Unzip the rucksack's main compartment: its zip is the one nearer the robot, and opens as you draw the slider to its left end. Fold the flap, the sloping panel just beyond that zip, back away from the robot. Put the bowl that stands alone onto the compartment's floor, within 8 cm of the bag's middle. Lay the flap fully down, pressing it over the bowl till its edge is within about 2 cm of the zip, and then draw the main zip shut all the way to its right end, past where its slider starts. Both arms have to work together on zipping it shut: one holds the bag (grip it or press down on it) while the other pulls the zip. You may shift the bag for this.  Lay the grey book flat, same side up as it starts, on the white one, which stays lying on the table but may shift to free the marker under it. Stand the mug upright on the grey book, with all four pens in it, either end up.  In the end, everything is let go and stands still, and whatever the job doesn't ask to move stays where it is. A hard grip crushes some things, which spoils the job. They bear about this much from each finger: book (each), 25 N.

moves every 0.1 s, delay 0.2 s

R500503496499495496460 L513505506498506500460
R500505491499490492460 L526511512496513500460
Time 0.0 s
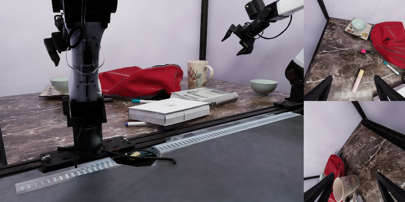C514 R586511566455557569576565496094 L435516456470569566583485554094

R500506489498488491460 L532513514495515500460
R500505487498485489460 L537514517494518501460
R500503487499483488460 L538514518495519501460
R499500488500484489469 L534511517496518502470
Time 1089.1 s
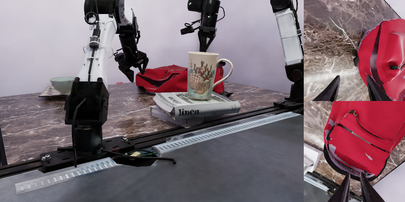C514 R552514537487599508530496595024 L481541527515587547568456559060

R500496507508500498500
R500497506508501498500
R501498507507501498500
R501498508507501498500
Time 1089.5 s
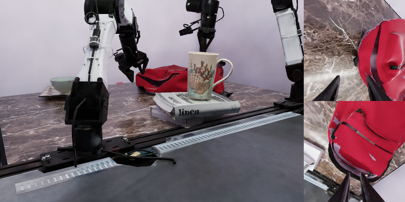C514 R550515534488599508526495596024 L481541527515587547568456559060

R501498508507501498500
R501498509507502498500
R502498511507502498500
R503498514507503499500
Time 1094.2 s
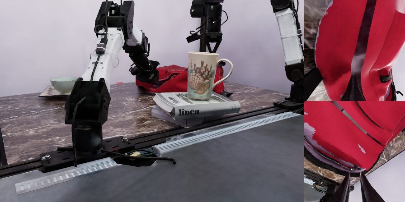C514 R563518544502599514519486597024 L503551542542573555551431552000

L514513510
L512513508
L512514507
L512514508
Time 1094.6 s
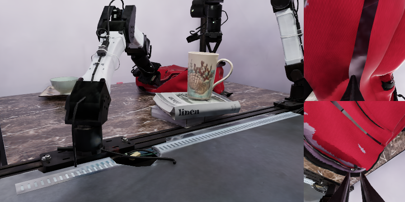C514 R562518544502599514519486597024 L505553544543572555551431551000

L512514507
L511513505
L509512502
L508511501
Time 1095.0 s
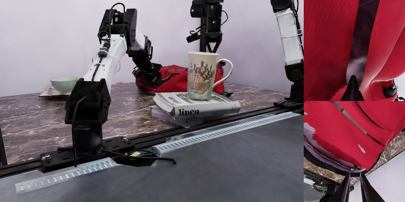C514 R562518544502599514519486597024 L506554546543571556550430551000

L507510502
L507510502
L507510500
L504508498
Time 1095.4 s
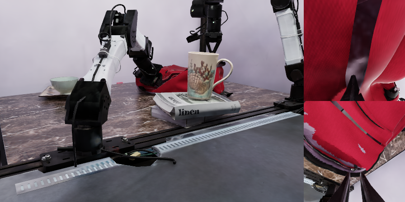C514 R562518544502599514519486597024 L507555546543571556550430550000

L502503499
L499502500
L498502500
L498502500
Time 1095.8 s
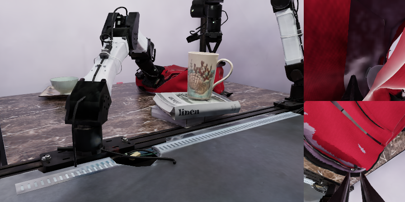C514 R562518544502599514519486597024 L509556546543571555551430550000

L498501500
L498502500
L498502500
L498502500
L498501500
L498501500
L498502500
R499504500499500498500 L499504500
R499507500498500495500 L500507500
R498510500497499493500 L501510501
R500512500496499491500 L501512501
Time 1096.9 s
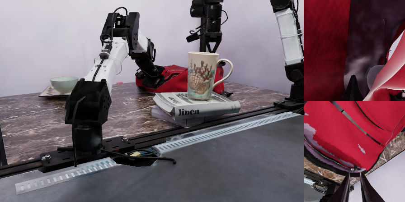C514 R562518544502599514518486597024 L509556546543571555551430550000

R502509500497500493500 L500512501
R504508500498500494500 L500515500
R505507499499500495500 L500518500
R505508500499500495500 L500517499
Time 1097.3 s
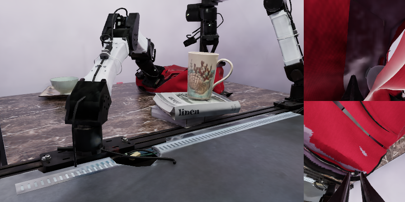C514 R561521544508599511517488598024 L509557547543571556551430549000

R505510500499500495500 L500517498
R505509500499500495500 L500518497
R505507500499500496500 L499517496
R504505499500500497500 L499517496
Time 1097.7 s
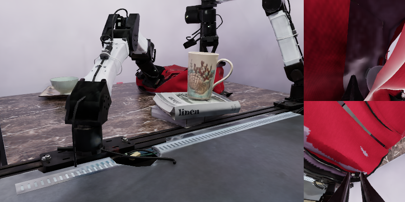C514 R561523544510599510516488598024 L509557548544570557551429548000

R504505499499500497500 L499517496497500501500
R504504499 L499517495497500501500
R504504499 L499517495497500501500
R504504499 L498517494496500501500
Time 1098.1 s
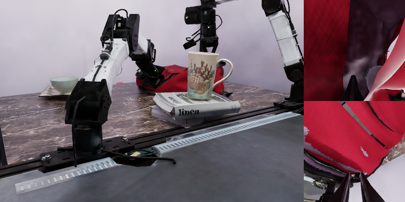C514 R561523544510599510516488598024 L509557548544569558551428548000

R504503499 L498517493496500502500
R503502499 L498516492495500502500
R503502499 L498516492495500502500
R502502499 L498516491495500502500
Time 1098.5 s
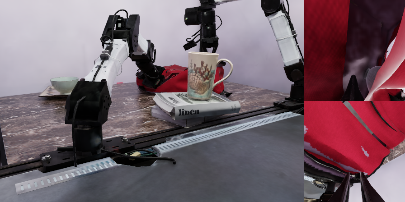C514 R561524544512599510516488598024 L509557549544568558551427547000

R502502499 L498516491495500502500
R502502500 L498516491495500502500
L498516491494500502500
L498516491494500502500
L498516491494500502500
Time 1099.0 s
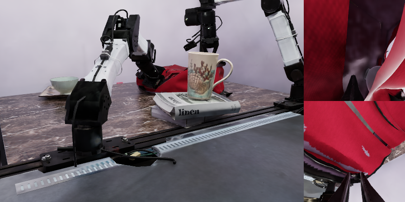C514 R562524544513599510516488598024 L509557549544568559550427546000

L498516491494500502500
R501500501501501500491 L498516491494500502500
R502500501501500500491 L498516491494500502500
R501500501501500500485 L498516491494500502500
R500499501501500501488 L498516491494500502500
R499497502501501502490 L498516491494500502500
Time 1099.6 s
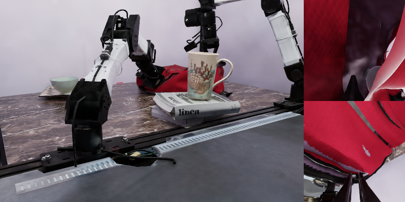C514 R563525544514599509516489598009 L509557549544568559550427546000

R498497502501501502495 L498516490494500502500
R498497502501501502495 L498516490494500502500
R498497502501501502495 L498516490494500502500
R499497502 L498516490494500502500
R498497502 L498515491495500502500
R499497501 L498515492495500502500
R499497500 L498515492495500502500
R499497500 L498515492495500502500
R499497500 L498515492495500502500
R499497500 L498515491495500502500
R499497500 L498515492495500502500
R499497500 L498515492495500502500
R499497500 L498515492495500502500
R500497501 L498515492495500502500
R500498501 L498515492495500502500
R500497500 L498515492495500502500
R499498500 L498515492495500502500
R499498500 L498515491495500501500
R499498500 L498515491495500501500
R499498500 L498515491494500502500
R500498501 L498515491494500502500
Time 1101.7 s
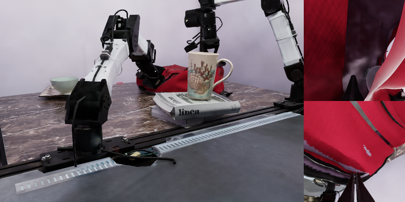C514 R563525544514599509516489598006 L509557549544567559551427545000

R500498501 L498515491494500502500
R490497503500497509495 L498515491494500502500
R481496505500495517495 L497514491494500502500
R482495506500493524495 L498514491494499502500
R483494508500494529495 L498515491494499501500
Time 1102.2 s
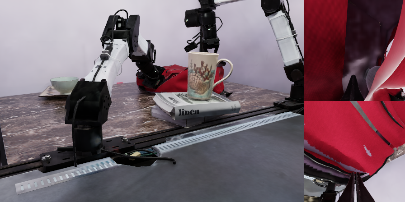C514 R562525543510599508514491599006 L510557549544567559551427545000

R485493510500494530495 L497514491494499501500
R485493510500493528495 L497514491494499501500
R487493513500492526495 L496515491493499501500
R489492514501491525495 L496514491493499501500
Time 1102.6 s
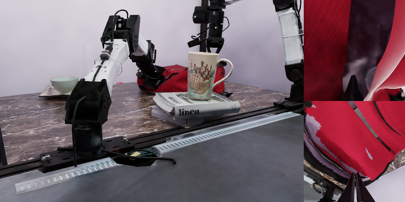C514 R563524541488599503511499599006 L510557549545567559551426544000

R491492515501491525495 L496514491493499501500
R493492515501491525495 L496514491493499501500
R494491514500491525495 L496514491493499501500
R495491513500491525495 L496514491493499501500
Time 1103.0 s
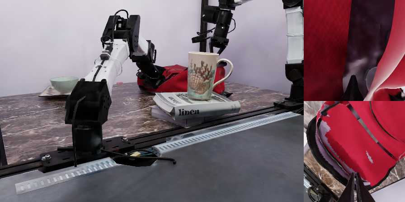C514 R564524542472596498506503600006 L510557549545567559551426544000

R496491513500490524495 L496514491493499501500
R497491514500490524495 L496514491493499501500
R497491515500490524495 L495514491493499501500
R498491516499490525495 L494514491493498501500
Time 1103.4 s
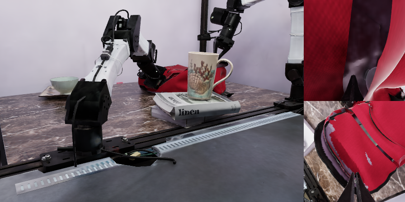C514 R567525543459591492499508600006 L511556549545567559551426544000

R498491516499490525495 L494514491493498501500
R499491516499490525495 L493514491493498501500
R498492517499492523494 L491515492493498502500
R497494517498493523494 L487515492493497502500
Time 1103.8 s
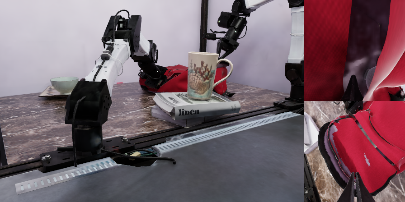C514 R570525546446583486490510599006 L513556549546566559552426543000

R496497517497494522494 L484516493493496502500
R496498516496494522494 L483516493492496502500
R496497516496495522494 L482515493492496502500
R497497516495495522494 L482515493492496502500
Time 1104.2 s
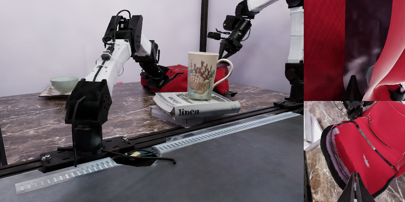C514 R572525549440578483485510598007 L514556549547566559552426542000

R497498516495496520494 L482515493492496502500
R498499517494498519494 L482516493492496502500
R496498514495498516494 L482515493492496502500
R496498513495499514494 L482515493492496502500
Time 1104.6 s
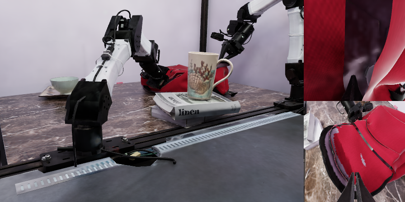C514 R574527552434572480481509598007 L514556549547566559552426542000

R496498513494500513494 L482515493492496502500
R496499514494501513494 L482515493492496502500
R496498513494501512494 L483515493492496502500
R496498512494502512494 L482515493492496502500
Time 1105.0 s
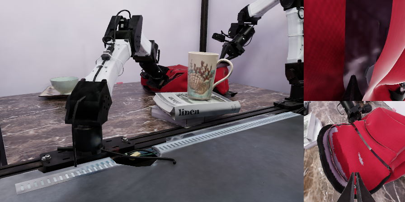C514 R575528554432571479480509598007 L514556549547566559552426542000

R497498513494502513494 L482515493492496502500
R498499514494502513494 L482515493492496502500
R497499513494502513494 L482515493492496502500
R497498512494502512494 L482515493492496502500
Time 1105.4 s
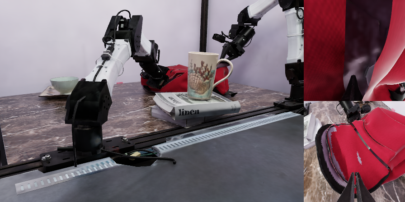C514 R575529556431569479480510597007 L514556549547566559552426542000

R496497510495502511494 L482515493492496502500
R496497509495502511494 L483515493492496502500
R496496509495502510494 L482515493492496502500
R496497509495502510494 L482515493492496502500
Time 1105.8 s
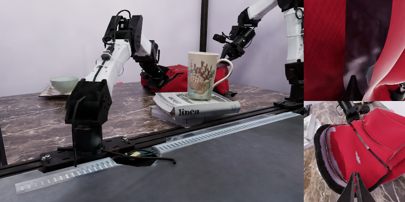C514 R575529556430568479480510597007 L514556549547566559552426542000

R496496508495501510494 L482515493492496502500
R495494504496501509494 L483515493492496502500
R494492501498500508494 L482515493492496502500
R494491499499500506494 L482515493492496502500
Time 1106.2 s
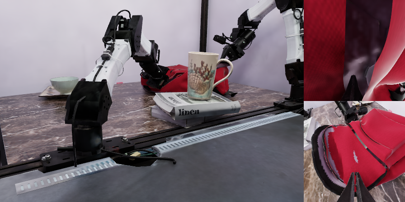C514 R576530559428565477481513597007 L514556549547566559552426542000

R494491498499500506494 L482515493492496502500
R494492498499500505494 L482515493492496502500
R494492498499500505494 L482515493492496502500
R495492499499500505494 L482515493492496502500
R495493499499500505494 L482515493492496502500
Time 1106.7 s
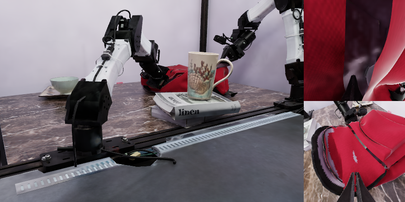C514 R576530559427565477481513597007 L514556549547566559552426542000

R495494498499500504494 L482515493492496502500
R496495499 L482515493492496502500
R496496498 L482515493492496502500
R496496499 L483516493492496502500
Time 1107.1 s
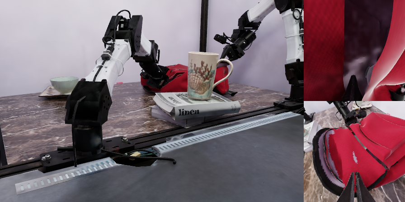C514 R575530559426563477481513597007 L514556549547566559552426542000

R497496499 L483515493492496502500
R497496499 L482516493492496502500
R497496499 L482515493492496502500
R497496499 L483515493492496502500
R497497499 L483516493492496502500
R497497499 L483516493492496502500
R497497499 L482515493492496502500
R497497499 L483515493492496502500
R497497499 L483515493492496502500
R497497499 L483515493492496502500
R498497499 L483515493492496502500
R498497499 L483515493492496502500
R498497499 L483515493492496502500
R498497499 L483515493492496502500
R498498500 L483515493492496502500
R499498500 L483516493492496502500
R499498500 L483516493492496502500
R499498500 L483516493492496502500
R499498500 L483515493492496502500
R499498500 L483515493492496502500
R499498500 L483515493492496502500
R499497500503499504494 L483515493492496502500
R500497499504499507494 L483516493492496502500
R500496499506499510494 L483516493492496502500
R501496498508498512494 L483515493492496502500
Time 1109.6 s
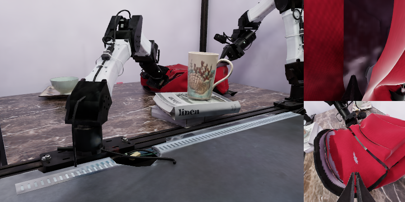C514 R575529559425562477481513597007 L514556549547566559552426542000

R502497498508498513494 L484516493492496502500
R503497500508499514494 L484516493492496502500
R503497501507499512516 L484516493492496502500
R502497502506500509516 L484515493492496502500
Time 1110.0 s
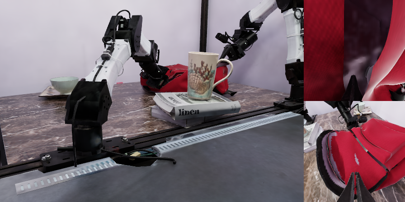C514 R575529557420557478479507597007 L514556549547566559552426542000

R503498502505500506514 L484515493492496502500
R507517497502499495500 L484515493493497502500
R511532495499499488500 L484515493493496502500
R513539496498499485500 L484515493493496502500
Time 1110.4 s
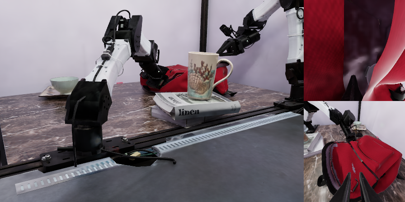C514 R572518559410539483479495598021 L514556549547566559552426542000

R513539496497499484500 L484515493492496502500
R513538496497500484500 L484515493492496502500
R512534497497500484500 L484515493493496502500
R511526497499501486500 L484515493493496502500
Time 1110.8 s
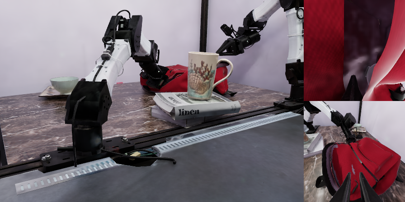C514 R573522559410540481478497598021 L514556549547566559552426542000

R509517500502501481500 L484515493493496502500
R508513502504501476500 L484515493492496502500
R506508502506501472500 L484515493492496502500
R504500504508501470500 L484515493492496502500
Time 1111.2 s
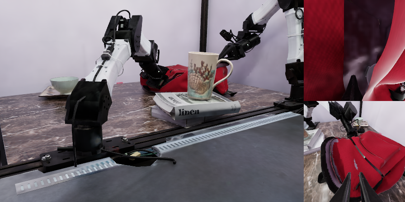C514 R575527558415548481478500598021 L514556549547566559552426542000

R503496502509501469500 L484515493493496502500
R504494502509502469500 L484515493493496502500
R505494502509502469500 L484515493493496502500
R506493503509503469500 L484515493492497502500
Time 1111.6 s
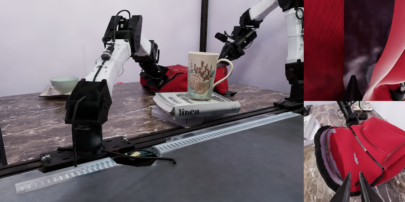C514 R575528558429568482476501597021 L514556549547566559552426542000

R506492504510504469500 L484515493493496502500
R507493505510504470500 L484515493492496502500
R508493506510505470500 L484515493493496502500
R509494507510505470500 L484515493493496502500
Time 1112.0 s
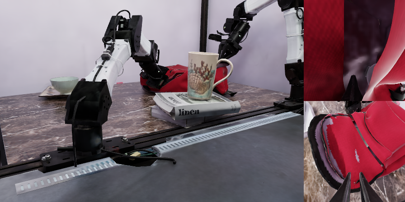C514 R574527557448584486475501597021 L514556549547566559552426542000

R509497507510505469500 L484515493492496502500
R508499507510505469500 L484515493493496502500
R509499507511505469500 L484515493493496502500
R509497508512505469500 L484515493493496502500
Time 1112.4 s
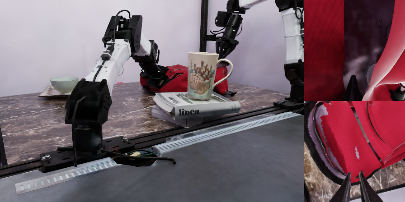C514 R574526557469595491475501597021 L514556549547566559552426542000

R510496509510505476500 L484515493493496502500
R510495509509505483500 L484515493492496502500
R510495509508505489500 L484515493493496502500
R507493509508504493500 L484515493493496502500
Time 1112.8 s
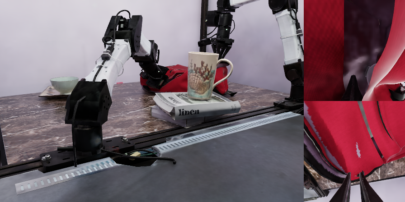C514 R575527557490599495476503597021 L514556549547566559552426542000

R504493509507503495500 L484515493493496502500
R502493508507502496500 L484515493493496502500
R501493507506502497500 L484515493492496502500
R500495505505501498500 L484515493492496502500
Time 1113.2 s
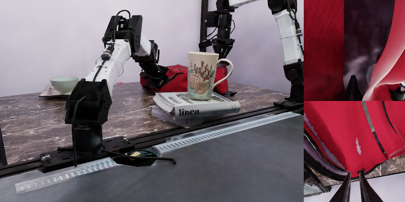C514 R576526558494600498478501598021 L514556549547566559552426542000

R500496504503501499500 L484515493493496502500
R501498502 L484515493493496502500
R500498501 L484515493493496502500
L484515493492496502500
